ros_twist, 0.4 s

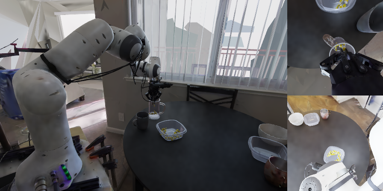R 666 284 124, -2 -2 -100, -96 28 1, 13. Camera 21 -518 611, 53 76 -38, 82 -57 1

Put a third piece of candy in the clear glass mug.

twist: {linear: {x: 0.001, y: 0.000, z: 0.001}, angular: {x: 0.00, y: 0.00, z: 0.00}}
gripper: {position: 0.000}
